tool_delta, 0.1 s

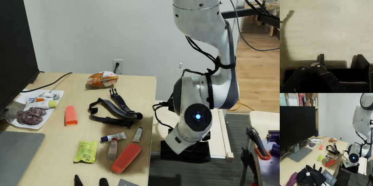R 172 692 837, 7 74 66, 99 0 -11, 59. Camera 631, 0 51 86, 100 0 0

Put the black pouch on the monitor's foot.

R504503485499504501501
